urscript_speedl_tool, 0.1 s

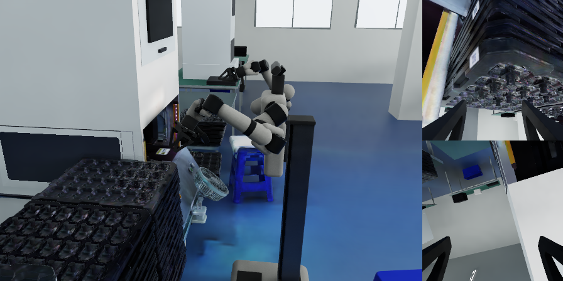R 61 385 2048, -92 38 14, -25 -28 -93, 89. L -142 511 1326, -54 81 -23, 40 0 -92, 55. Camera 782, 0 34 94, 100 0 0

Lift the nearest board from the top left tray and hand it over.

speedl(in_tool([0.000, 0.000, 0.000, 0.00, 0.00, 0.00]), a=5) # right
rq_move(3) # right
speedl(in_tool([-0.003, 0.015, 0.046, -0.04, 0.06, 0.03]), a=5) # left
rq_move(97) # left
